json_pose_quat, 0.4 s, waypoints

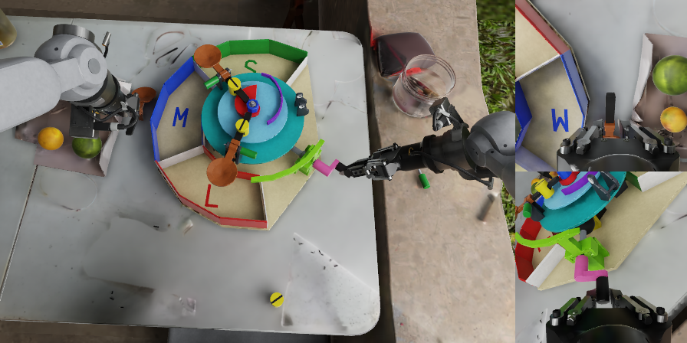R 465 -199 50, 4 75 -66, 71 -49 -51, 19. L 567 261 71, 26 0 -96, 3 100 0, 22. Camera 122 -27 896, 37 1 -93, 4 -100 0
{"right": {"position": [0.465, -0.199, 0.050], "rotation": [0.371, -0.845, -0.344, -0.176], "gripper": 0.019}, "left": {"position": [0.567, 0.261, 0.071], "rotation": [0.134, 0.014, 0.991, 0.000], "gripper": 0.022}}

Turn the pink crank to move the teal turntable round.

{"right": {"position": [0.465, -0.194, 0.080], "rotation": [0.371, -0.843, -0.347, -0.178], "gripper": 0.000}, "left": {"position": [0.568, 0.262, 0.071], "rotation": [0.131, 0.013, 0.991, 0.003], "gripper": 0.021}}
